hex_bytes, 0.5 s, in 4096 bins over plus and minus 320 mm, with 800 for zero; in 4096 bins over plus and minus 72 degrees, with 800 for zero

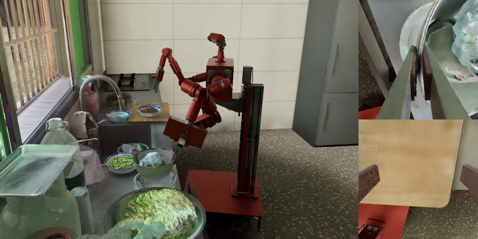R -185 626 2411, -26 96 -3, -13 0 99, 94. L -22 607 1168, -35 93 -9, -93 -34 15, 5. Base. Head 31 46. Camera 784, 0 34 94, 100 0 0

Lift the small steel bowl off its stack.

8008008008008008000027028927FB7D57A28F1FFF800800800800800
